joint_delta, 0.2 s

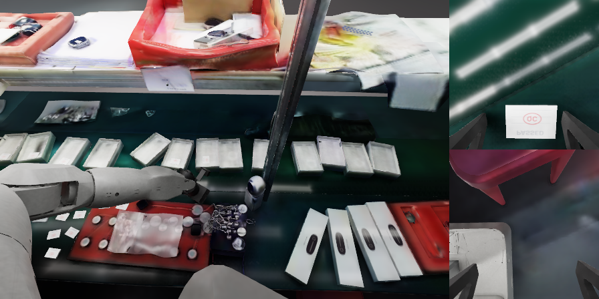R joints 30 -10 -3 77 -6 -31 6, 207 -328 -149, 29 1 -96, -1 -100 -1, 89. L joints 28 57 -72 -80 86 32 -20, 478 391 13, 25 -1 -97, -10 -99 -1, 69. Torso joints -113. Base. Head 26 52. Camera 126 78 912, 55 28 -78, 44 -90 -1

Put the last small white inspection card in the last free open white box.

L500500500500499500503501 B500500500 E500501
